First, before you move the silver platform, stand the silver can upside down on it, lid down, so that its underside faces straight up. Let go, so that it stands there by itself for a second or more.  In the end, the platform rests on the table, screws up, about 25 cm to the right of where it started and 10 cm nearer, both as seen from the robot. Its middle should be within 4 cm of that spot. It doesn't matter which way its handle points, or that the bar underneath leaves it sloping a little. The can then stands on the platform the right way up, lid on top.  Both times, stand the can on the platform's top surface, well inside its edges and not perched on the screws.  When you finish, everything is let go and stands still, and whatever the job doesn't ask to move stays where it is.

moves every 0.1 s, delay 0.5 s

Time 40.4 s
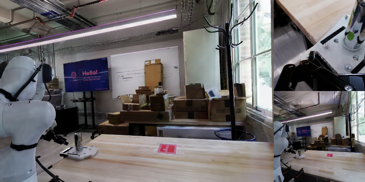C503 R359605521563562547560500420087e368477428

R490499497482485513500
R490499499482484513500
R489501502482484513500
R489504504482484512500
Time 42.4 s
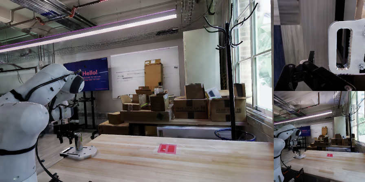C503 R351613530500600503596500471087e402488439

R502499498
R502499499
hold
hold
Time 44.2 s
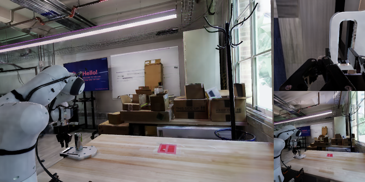C503 R349617526500600497596499472037e403490440

R498516511504500499500
R498517510504500499500
R498518510504500499500
R498515510504501499500
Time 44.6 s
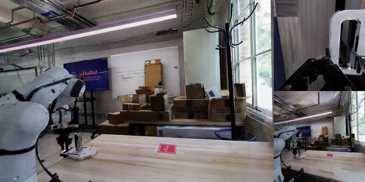C503 R349621525499600496596499473037e403493441

R497512510504501499500
R497509510504501499500
R498508510504501499500
R498508510504501499500
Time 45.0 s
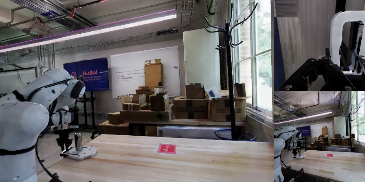C503 R349623525499600496596499473037e402495442

R498507507503501499500
R498506504
R499503502
hold
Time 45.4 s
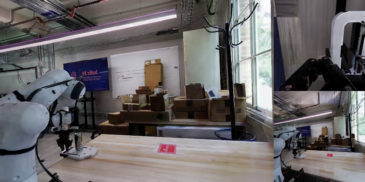C503 R349625525499600496596500473037e402496442

hold
R501498500
hold
hold
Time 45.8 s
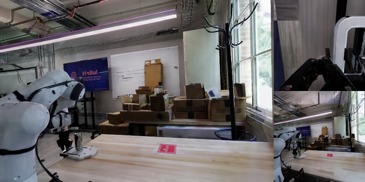C503 R349627527500600499596500473037e401497443

hold
hold
hold
hold
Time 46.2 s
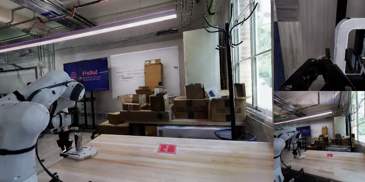C503 R349627528500600500596500472037e401498443

hold
R501499499500500500464
R501499499500500500464
R501499499500500500467
R500499499500500500477
R499499499500500501480
R499499499500500501480
R499499499500500501480
R499499499
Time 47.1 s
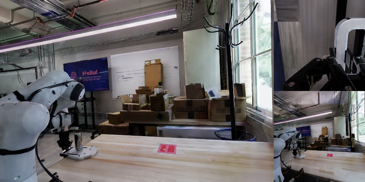C503 R349627528500600499596500472021e401498443

R499499499
hold
R499499499
R499491499501500503490
R499483498502500506490
R500476498502500508490
R501468498502499509490
R503464499503499509490
R503464500503499508490
R503470500502499506490
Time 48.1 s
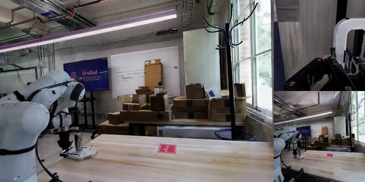C503 R349627528499600500596501472020e402497443

R503476500501499504490
R506481497
R509484496
R516485491
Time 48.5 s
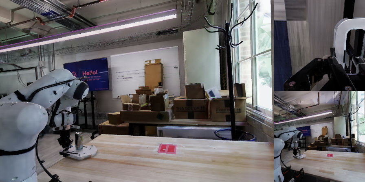C503 R349623527490599502595510472020e408495441

R522486488
R530487483
R535487479
R539487477
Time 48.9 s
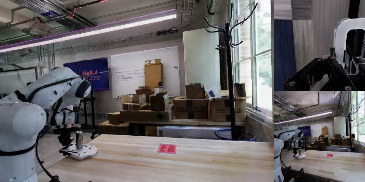C503 R349620527486599503595515473020e412493440

R540487476e515469478
R541486476e513469478
R540486476
R540486476
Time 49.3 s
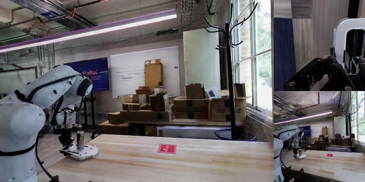C503 R353619523484599503595516473020e415490438

R541486476
R542486477501501497490
R542486477501501497490
R542487478501500497490
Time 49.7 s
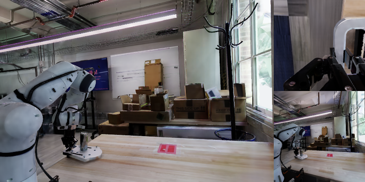C503 R362619516483599503595517473021e421486433

R542487478501500497490
R542487479501500497490
R541487479502500497490
R541487480502500497490
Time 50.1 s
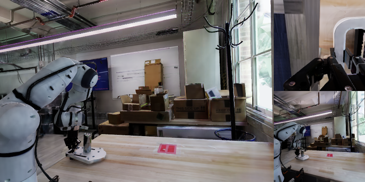C503 R371619508483599503595517473021e426481428

R541487480502500497490
R542487480502500497490
R542487481502500497490
R540487482501500497490
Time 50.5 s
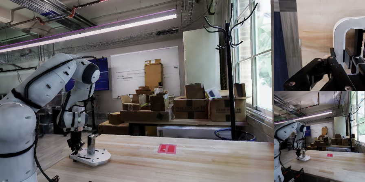C503 R381619500483599502595517472021e430477423

R539487483501500497490
R534487487502499497490
R531487490502499497490
R525488494502499497490e506490482
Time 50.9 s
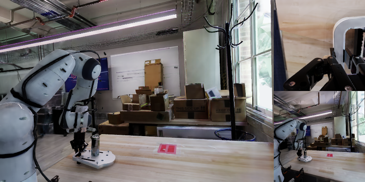C503 R390619493483599502595517472021e434473417

R521488498502500497490e506492485
R516492503502500496490
R513497506501501495490
R511497508501501495490
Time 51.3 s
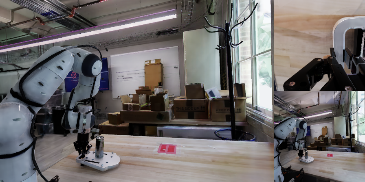C503 R398618486483599502595517472021e437470412

R510499510500502494490
R510501511500502494490
R510501512500502494490
R510503513500503494490
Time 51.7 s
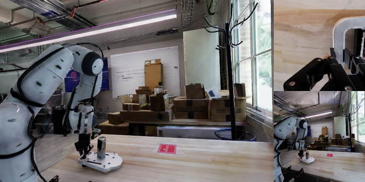C503 R401618483483599502595517474021e439470409

R510504514500503494490
R510503515500503494490
R510502515501503495490
R510502514501503495490
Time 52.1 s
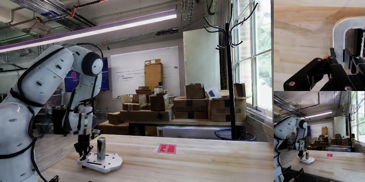C503 R401619482485599502596514475021e438470410

R510502514501503496490
R510502514500502497490
R510502514500502497490
R510502514500502497490
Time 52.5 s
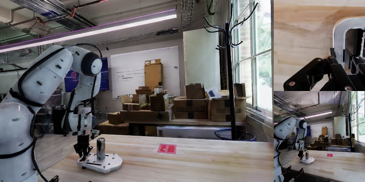C503 R401621482488599501596512475021e437470411

R509502512500502497490
R509502511
R508502509
R507502506
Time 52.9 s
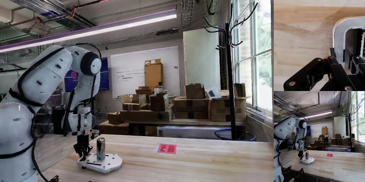C503 R401621482489599501596511474020e436469412

R500500500500500500490
hold
R500495499
R500495499
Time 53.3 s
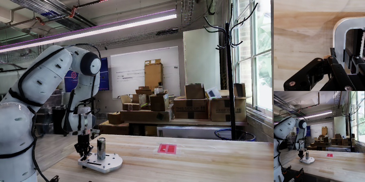C503 R402621484491600502596510472020e435469413

R500495499500500500517
R500495499500500500517
R500495499500500500517
R499496497500499500508
R498497495
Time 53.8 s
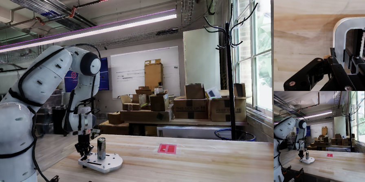C503 R402621484491600502595509472020e435470413

R497497494
R497497494
R497497494
R498497495
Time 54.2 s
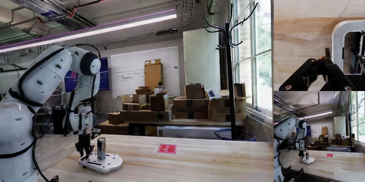C503 R403620486491600503595509471037e435470413

R500498497
hold
R501490499
R501481500
R502462500
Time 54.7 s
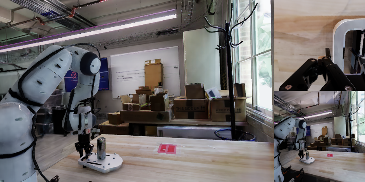C503 R403620485491600503595509471036e435469413

R503447500
R504457499
R505473497
R503490497
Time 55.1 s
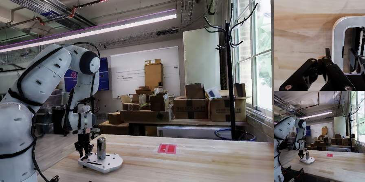C503 R402618484491600502595509472036e434468411

R500498499
hold
R499500504
R500499504
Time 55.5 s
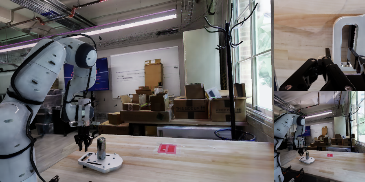C503 R403606485490599502595510472036e433461404

R500499505
R500499505
R499499505
R499500504
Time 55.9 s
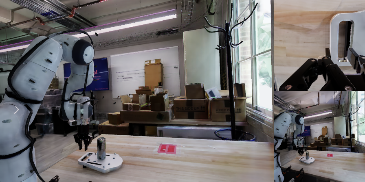C503 R403604483492600502596508472036e431459402

R498500503
R498501502
R498501502
R498501501
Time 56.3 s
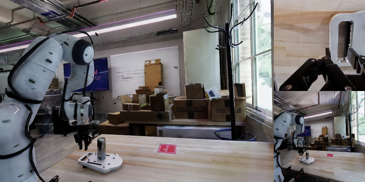C503 R403604483492600502596509472036e431459402

R498501501
R498501501
hold
hold
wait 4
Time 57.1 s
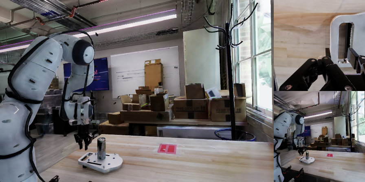C503 R403604484491600503596509472036e431459402

hold
hold
hold
hold
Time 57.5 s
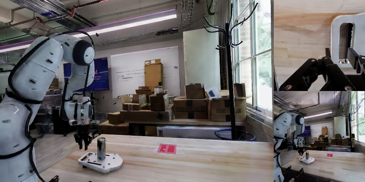C503 R403604484491600503595510472036e432459402

done
